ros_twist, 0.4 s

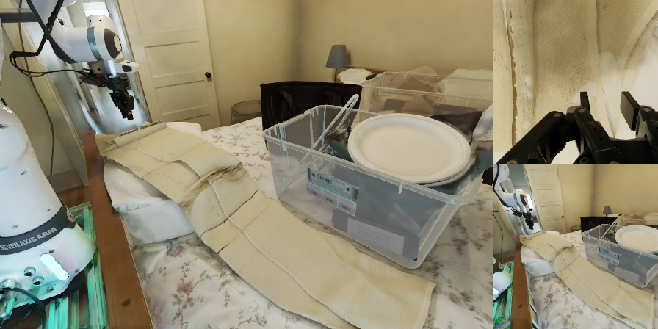R 276 514 239, 0 0 -100, -34 94 0, 37. Camera 187 -546 560, 45 73 -52, 84 -54 -4

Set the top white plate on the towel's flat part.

twist: {linear: {x: 0.060, y: -0.102, z: 0.033}, angular: {x: 0.00, y: -0.05, z: 0.04}}
gripper: {position: 0.037}
